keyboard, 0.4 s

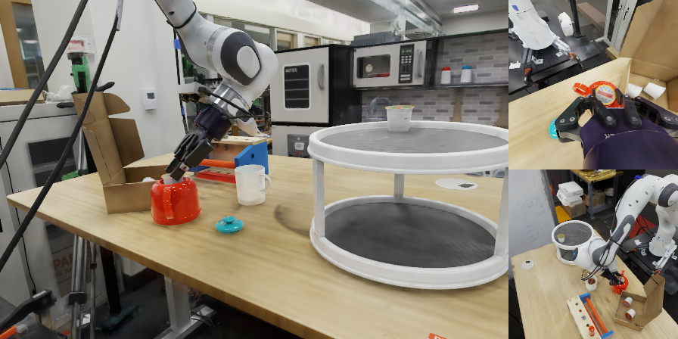R -189 186 713, -65 68 -33, -44 2 90, 49. Camera 288, -2 26 97, 100 6 0

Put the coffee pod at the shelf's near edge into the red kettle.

> a3 s3 x40
